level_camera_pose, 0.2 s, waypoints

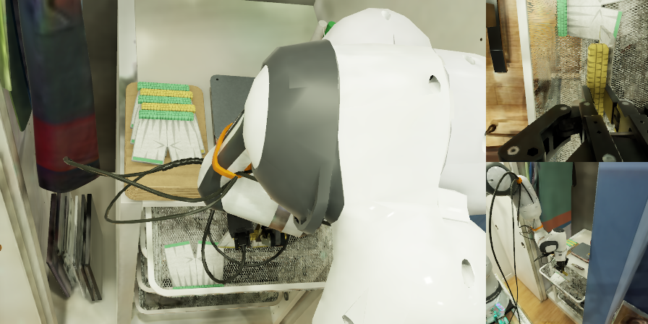R 217 882 464, 0 100 0, -13 0 99, 17. Camera 885, 17 81 57, 98 -20 0
R554721366500600500487500599017

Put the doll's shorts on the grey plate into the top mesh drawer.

R554720366500600500487500599000
